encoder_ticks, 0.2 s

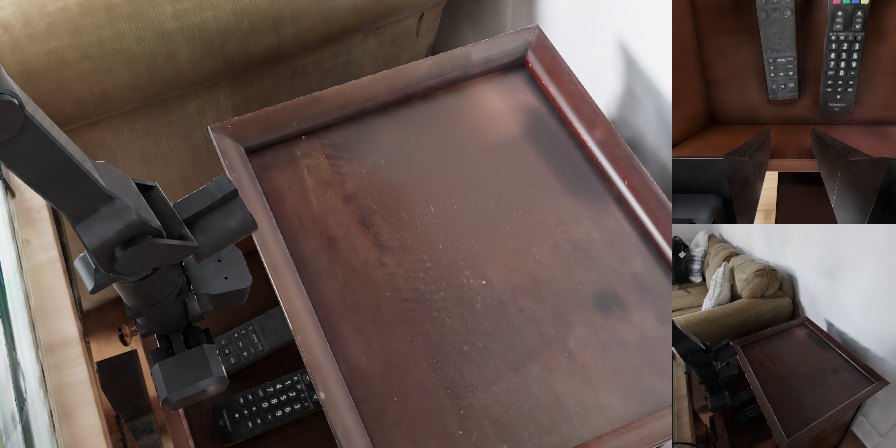R joints 13 103 27 -9 1 11, 210 48 219, 8 0 -100, 4 -100 0, 35. Camera 236 -339 1013, 18 50 -85, 94 -34 0
2201,3220,2356,1941,2059,2176,35

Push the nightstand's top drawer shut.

2193,3212,2384,1853,2051,2167,29
